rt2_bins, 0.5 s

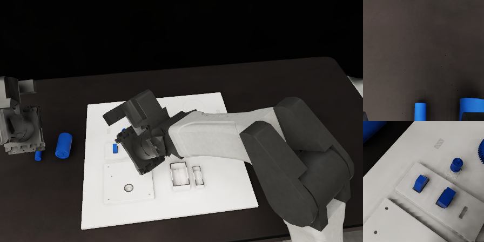R 395 16 37, 54 36 -76, 56 -83 0, 10. L 485 262 42, 66 2 -75, 3 -100 0, 26. Camera -121 10 706, 69 -12 -71, -16 -99 0

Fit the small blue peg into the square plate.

0 128 128 128 128 128 128 255 136 128 117 127 128 127 167
